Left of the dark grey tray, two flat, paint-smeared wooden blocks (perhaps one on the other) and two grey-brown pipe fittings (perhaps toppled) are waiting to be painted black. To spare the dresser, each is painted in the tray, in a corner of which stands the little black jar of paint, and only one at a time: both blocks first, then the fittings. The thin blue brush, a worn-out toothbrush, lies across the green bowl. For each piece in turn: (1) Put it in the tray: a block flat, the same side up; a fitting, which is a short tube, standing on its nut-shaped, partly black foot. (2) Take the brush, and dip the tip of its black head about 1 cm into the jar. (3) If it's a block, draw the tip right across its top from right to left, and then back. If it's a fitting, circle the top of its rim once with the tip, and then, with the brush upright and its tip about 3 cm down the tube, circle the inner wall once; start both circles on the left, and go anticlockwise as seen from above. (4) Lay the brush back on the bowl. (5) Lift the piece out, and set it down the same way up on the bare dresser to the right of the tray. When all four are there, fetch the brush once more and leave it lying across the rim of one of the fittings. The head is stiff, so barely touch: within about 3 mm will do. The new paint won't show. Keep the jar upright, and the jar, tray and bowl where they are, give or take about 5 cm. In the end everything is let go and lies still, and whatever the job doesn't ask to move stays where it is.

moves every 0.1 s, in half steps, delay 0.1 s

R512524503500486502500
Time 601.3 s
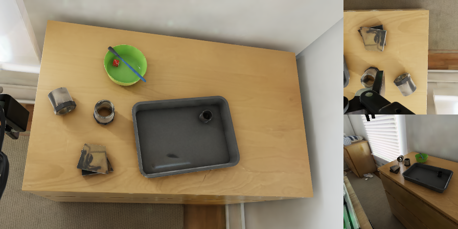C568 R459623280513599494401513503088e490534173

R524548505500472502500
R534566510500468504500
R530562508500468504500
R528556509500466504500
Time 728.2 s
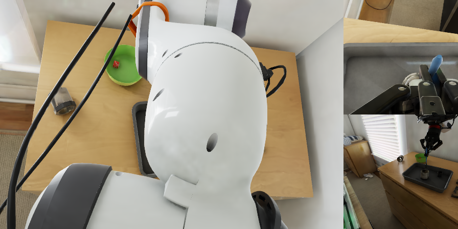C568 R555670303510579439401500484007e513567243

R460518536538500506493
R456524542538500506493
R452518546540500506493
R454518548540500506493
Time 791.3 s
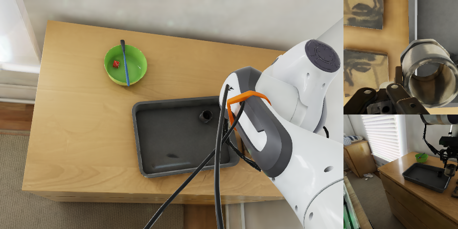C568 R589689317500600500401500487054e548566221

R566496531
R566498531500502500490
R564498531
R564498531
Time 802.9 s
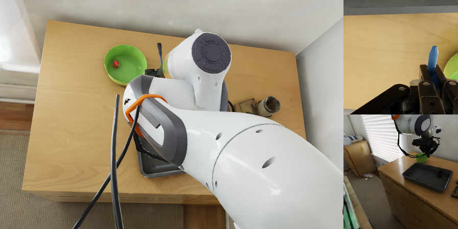C568 R540692340497596529401500487007e534563230

R563502485500502500493
R561502485
R563502487500504500493
R563500487
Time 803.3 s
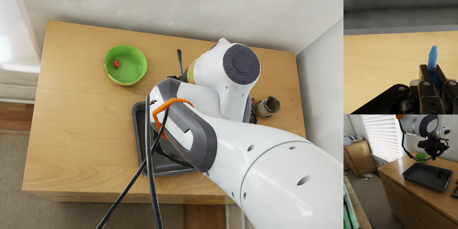C568 R553692337497596529401500489007e539564226

R563500485
R563500485500502502493
R565502485
R563502487500502500493
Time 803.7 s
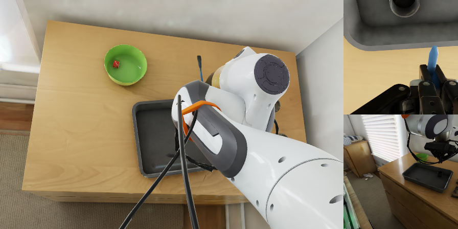C568 R567692334498596529400500491007e545565223

R561502487500504500493
R561500487
R565502485
R565502487500502502493
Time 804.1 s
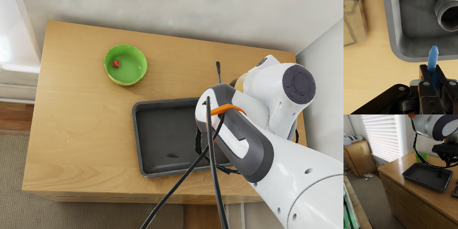C568 R581693331499596529400501494007e549568221

R563502487
R563500487500502500493
R563500487
R563500487500504500493
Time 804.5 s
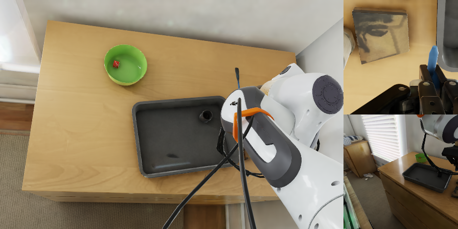C568 R595693328499596530400500495007e554572218

R565502487
R565502487
R563502487500502502493
R559502489
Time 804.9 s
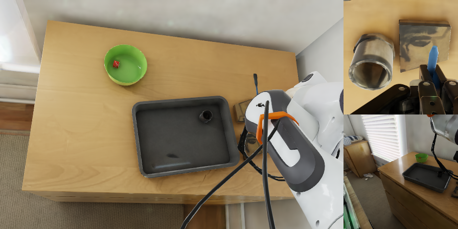C568 R609693325500596530400500498007e558575216

R536500494
R528504497500502500493
R526506497
R532508494
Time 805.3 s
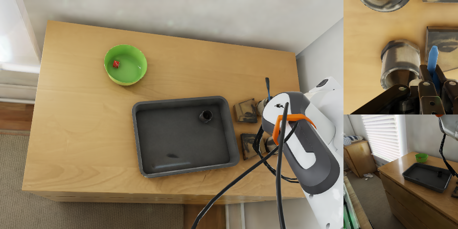C568 R617694323500595530400500499007e561579215

R520506495
R508510500
R502514502
R504518500
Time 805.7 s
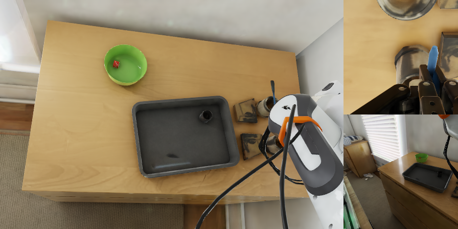C568 R621695322500595530400500499007e562581215

R506514500
R506512500
R506512502
R506514500
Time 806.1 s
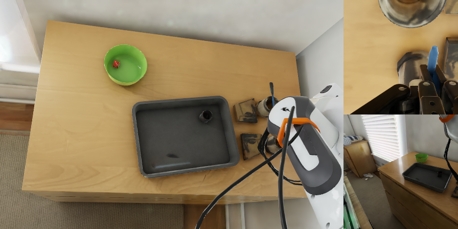C568 R622699322499595530400500499007e563584216

R504506502
hold
hold
hold
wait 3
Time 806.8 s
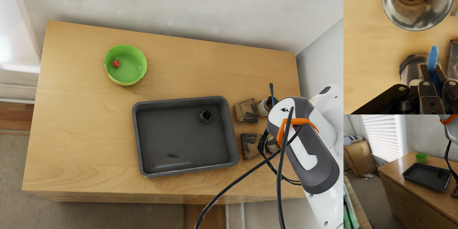C568 R623700322500595530400500499007e563585216

hold
hold
R498500500500502500514
R498502500500502500514
R498502500500500500514
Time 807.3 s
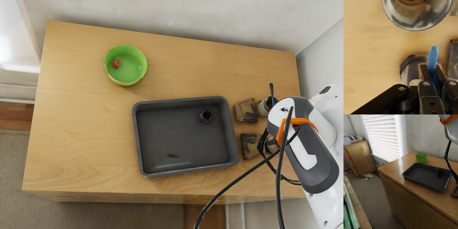C568 R623700322500596530400500500011e563585216

R500500500500500500505
R500474498
R500448498
R496432492500500502540
